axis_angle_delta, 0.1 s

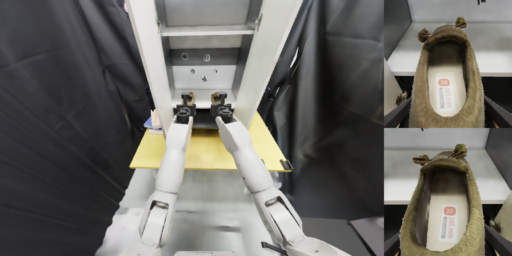R 811 -99 410, 95 -6 -31, -6 -100 0, 71. L 820 105 409, 95 -5 -30, -5 -100 0, 69. Camera 156 60 850, 73 2 -69, 0 -100 -3

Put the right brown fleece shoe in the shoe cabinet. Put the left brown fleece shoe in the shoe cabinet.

right position: 6.1 -0.4 -0.1; rotation: 0.53 0.26 0.81 0.5; gripper: 4.5
left position: 6.0 -1.1 0.0; rotation: -0.49 0.00 -0.87 0.8; gripper: 4.5
